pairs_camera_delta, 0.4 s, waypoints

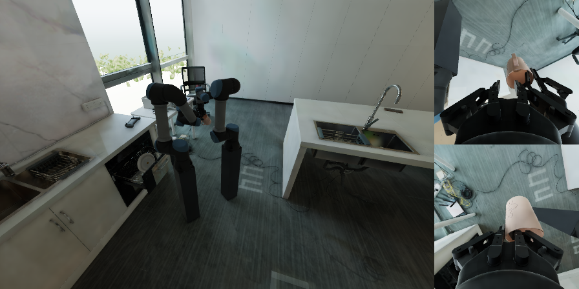R -164 -303 1800, 3 80 60, 78 35 -51, 9. L -156 -270 1711, 60 20 78, -46 -71 54, 35. Camera 861, 0 -82 -57

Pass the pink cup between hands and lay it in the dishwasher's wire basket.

R: position x=+0 y=+0 z=+0 rotation rx=-0.1 ry=-0.1 rz=+0.0 grip=-8 | L: position x=+40 y=+14 z=+52 rotation rx=-0.4 ry=-0.2 rz=+0.4 grip=+1
